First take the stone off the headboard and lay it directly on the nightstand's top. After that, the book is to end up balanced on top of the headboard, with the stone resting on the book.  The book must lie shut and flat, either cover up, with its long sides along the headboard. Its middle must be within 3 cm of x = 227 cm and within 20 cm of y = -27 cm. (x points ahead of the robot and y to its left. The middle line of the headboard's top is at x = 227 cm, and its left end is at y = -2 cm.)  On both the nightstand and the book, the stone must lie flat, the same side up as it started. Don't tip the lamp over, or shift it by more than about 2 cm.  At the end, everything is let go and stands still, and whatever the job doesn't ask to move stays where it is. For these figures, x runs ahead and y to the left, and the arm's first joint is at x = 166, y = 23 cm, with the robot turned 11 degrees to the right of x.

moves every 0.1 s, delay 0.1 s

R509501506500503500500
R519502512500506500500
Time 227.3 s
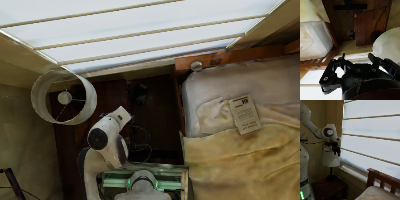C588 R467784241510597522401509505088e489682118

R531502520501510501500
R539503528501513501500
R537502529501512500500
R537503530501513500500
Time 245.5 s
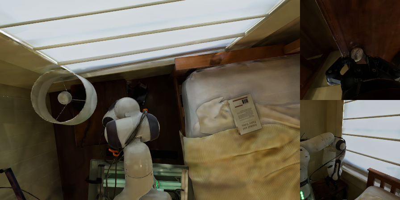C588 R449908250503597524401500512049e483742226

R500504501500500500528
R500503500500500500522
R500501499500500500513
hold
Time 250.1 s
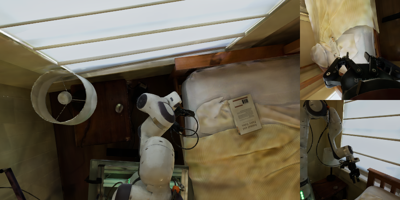C588 R555819241570569482430572506064e501683176

R538509511496500494500
R540510510496501493500
R542510510495501492500
R547510510495501491500
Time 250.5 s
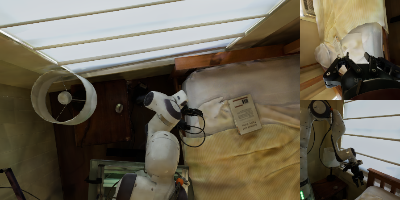C588 R565820241574564480435576503064e503685181

R537510510496501493500
R540511510496501493500
R543511509495501492500
R549511509495501491500
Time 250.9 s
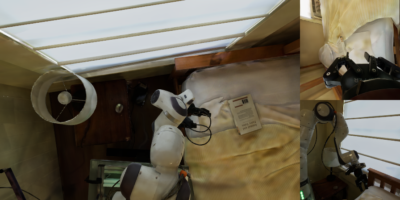C588 R577821241579557476442581500064e505689188

R539510509496501493500
R538511509496501493500
R536510510496500494500
R535509510496500494500
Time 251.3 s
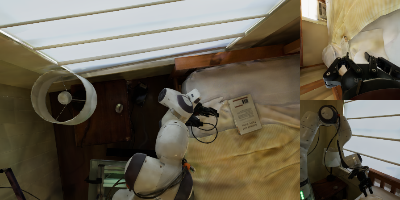C588 R587823241582551473447585498064e508693193

R533509509497500494500
R526508509497500495500
R522508509498500496500
R519507509498500496500
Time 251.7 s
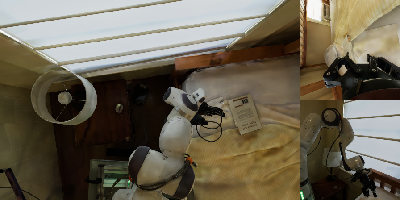C588 R595824241584546471451587495064e510696197

R517506509498500497500
R517505508498500497500
R516505508498500497500
R516505508498500497500
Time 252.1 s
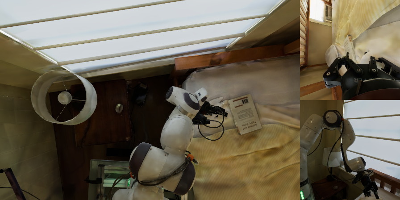C588 R599824241585543470453588495064e511699200

R515506508498500497500
R512506508
R509506507
R507505507
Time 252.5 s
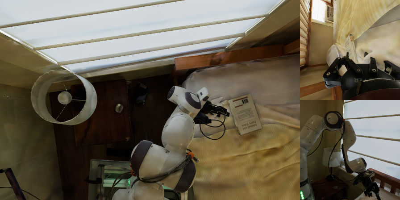C588 R601825241586541469455589494064e511700201

R506504507
R506503507
R506503507
R505503506
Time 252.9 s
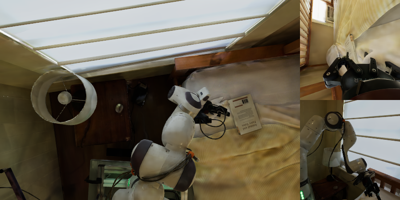C588 R602825242586541469455589494064e512701202

R503503505
R501503503
hold
hold
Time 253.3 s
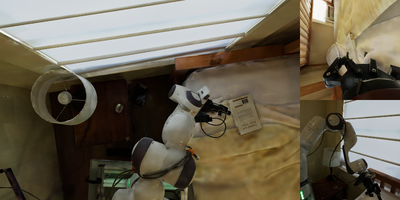C588 R603826243586540469456590493064e512702203

hold
R499498500
R499498500
R499498499
R498498499
R498498499
R498499499
R499499499
R499499498
R499499498
R499499498
R498499499
R498499499
R498499499
R499500499
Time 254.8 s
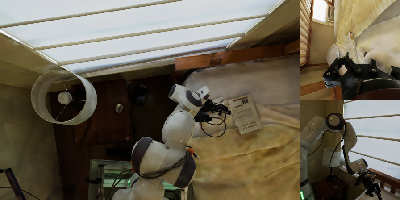C588 R603826243586540470456590493064e512702203

R499500499
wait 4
R505502498
R510502496
R519504493
